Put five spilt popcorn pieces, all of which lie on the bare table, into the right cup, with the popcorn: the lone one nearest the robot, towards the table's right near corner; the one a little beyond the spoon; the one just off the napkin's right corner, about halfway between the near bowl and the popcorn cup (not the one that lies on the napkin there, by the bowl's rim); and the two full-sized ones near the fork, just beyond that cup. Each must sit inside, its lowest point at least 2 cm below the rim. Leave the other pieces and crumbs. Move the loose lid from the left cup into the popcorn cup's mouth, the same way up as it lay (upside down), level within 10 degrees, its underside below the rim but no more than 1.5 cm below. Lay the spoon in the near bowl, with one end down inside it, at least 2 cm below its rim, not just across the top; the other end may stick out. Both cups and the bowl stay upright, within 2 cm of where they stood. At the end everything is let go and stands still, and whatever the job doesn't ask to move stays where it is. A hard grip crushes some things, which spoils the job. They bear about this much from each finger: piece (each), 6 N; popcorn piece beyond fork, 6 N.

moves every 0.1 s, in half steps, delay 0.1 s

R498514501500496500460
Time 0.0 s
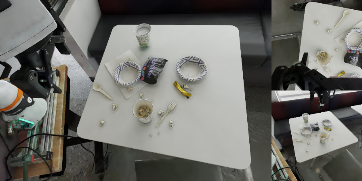C562 R450567297484598510505491599088e344504313

R494526502499494498460
R488564503498484497460
R480596506497474495469
R468628506497464492479
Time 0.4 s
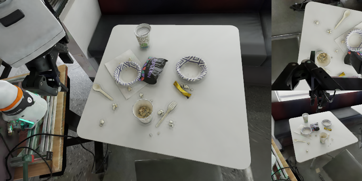C562 R450570297484598510504491600065e344504313

R458646508496458490489
R451656509495454489500
R447656510496454486500
R448654511498454485500
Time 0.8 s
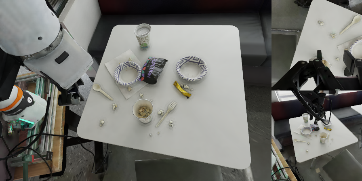C562 R447595298484599505484493598044e342504313

R448652511499454487500
R450652510499452487500
R453650508500452486500
R456652509501454487500
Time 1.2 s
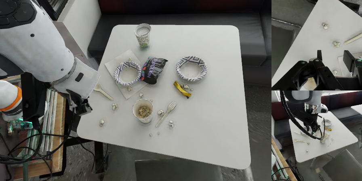C562 R441619300489599501462495593044e340504313

R458654508501454487500
R462654507501454490500
R465654505501454490500
R470644505499458491500
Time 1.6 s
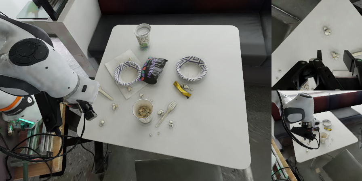C562 R434642302495600500443497582044e346504312

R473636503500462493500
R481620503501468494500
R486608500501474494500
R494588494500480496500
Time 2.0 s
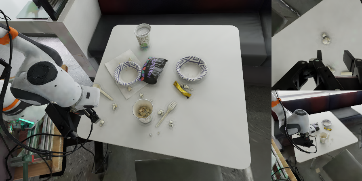C562 R429662303499600501429499571044e362506314

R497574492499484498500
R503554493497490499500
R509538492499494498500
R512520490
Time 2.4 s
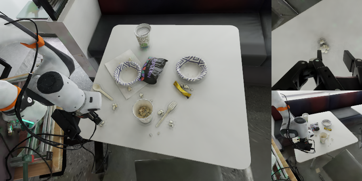C562 R427673304499600500425499566044e375510319

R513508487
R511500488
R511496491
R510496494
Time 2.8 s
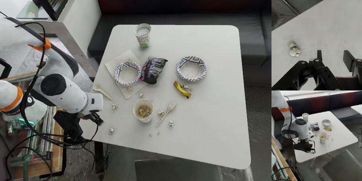C562 R427675304499600500424499565044e379511319

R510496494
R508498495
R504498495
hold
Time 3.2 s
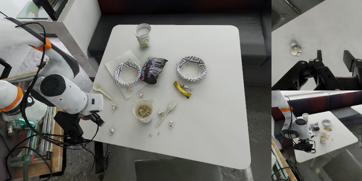C562 R429675303500600500424500565044e379511319

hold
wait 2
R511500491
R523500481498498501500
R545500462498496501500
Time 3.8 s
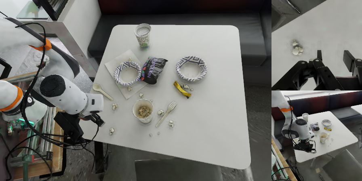C562 R429674302500600500424500565044e379511318

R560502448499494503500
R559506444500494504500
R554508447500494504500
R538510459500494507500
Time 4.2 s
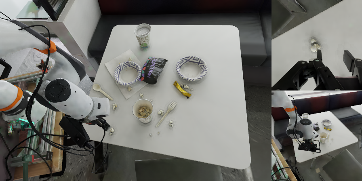C562 R438673296503600500423502564044e382513317

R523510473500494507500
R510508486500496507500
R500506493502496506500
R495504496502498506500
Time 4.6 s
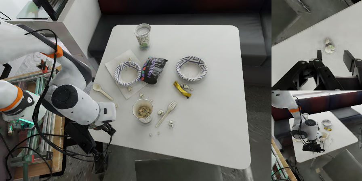C562 R443674292503600499422502563044e385515316

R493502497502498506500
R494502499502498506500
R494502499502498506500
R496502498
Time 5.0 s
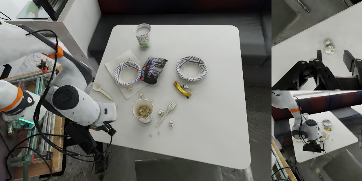C562 R442674292502600500422501562044e385515316

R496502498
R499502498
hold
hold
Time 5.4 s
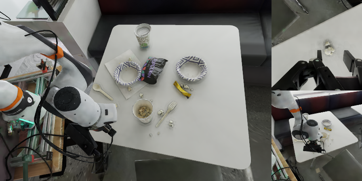C562 R442675292500600500421500561044e385515316

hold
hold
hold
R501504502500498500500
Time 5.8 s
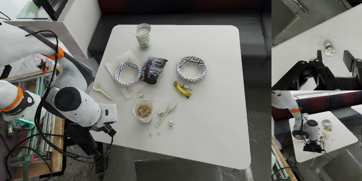C562 R442675291500600500421500562044e386515316

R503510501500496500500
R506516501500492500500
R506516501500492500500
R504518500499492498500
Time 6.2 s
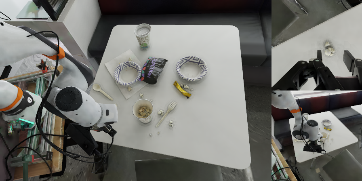C562 R442676292499600500421499562044e386516316

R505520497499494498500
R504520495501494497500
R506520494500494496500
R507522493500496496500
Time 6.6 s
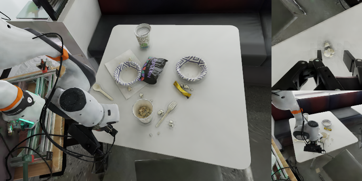C562 R442678292497600500420498561044e389517316

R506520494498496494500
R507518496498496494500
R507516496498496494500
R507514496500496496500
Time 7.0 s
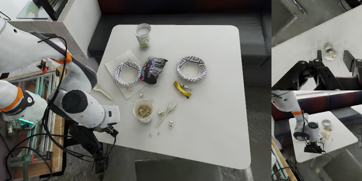C562 R442681292498600500420498560044e391519315

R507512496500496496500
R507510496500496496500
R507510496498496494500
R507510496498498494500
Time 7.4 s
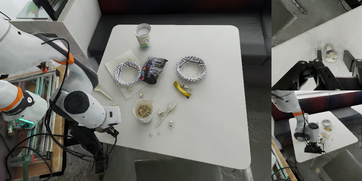C562 R442682292497600500420498560044e392520315

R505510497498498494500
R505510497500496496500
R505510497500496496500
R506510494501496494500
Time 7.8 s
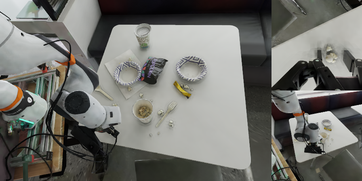C562 R442683292497600500420498560044e393520314

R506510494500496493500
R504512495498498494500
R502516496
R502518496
